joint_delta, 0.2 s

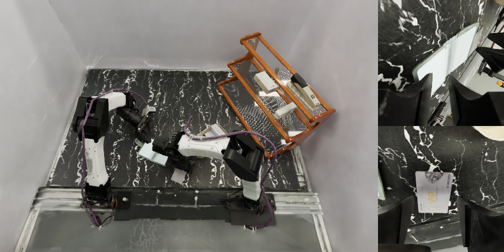R joints 66 107 74 -59 14 85, 136 -11 33, 21 -13 -97, -31 -95 6, 63. L joints -7 126 82 -68 48 26, 277 153 27, -32 -71 -62, -22 -58 78, 22. Camera -179 -40 931, 51 0 -86, 1 -100 1

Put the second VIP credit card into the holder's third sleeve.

R453441527476489309499 L497497503505485501500
